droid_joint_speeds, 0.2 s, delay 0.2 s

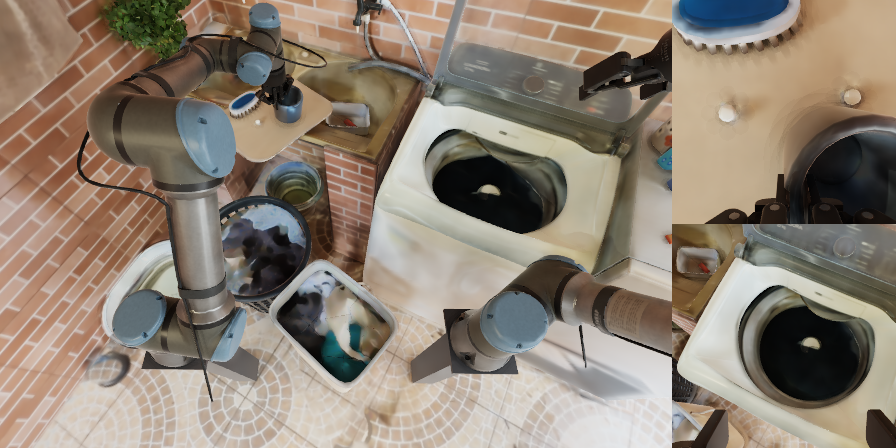R joints -53 -47 -86 -114 75 33, 260 -447 1323, 47 0 -88, 1 -100 0, 88. L joints -98 -123 -75 -66 95 -49, 710 181 901, 13 7 -99, 66 -75 3, 12. Camera -181 -37 1699, 49 2 -87, 2 -100 -2

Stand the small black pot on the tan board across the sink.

[0.00, 0.00, 0.00, 0.00, 0.00, 0.00, 0.00, -0.05, -0.01, -0.12, 0.22, 0.14, -0.02, 1.00]
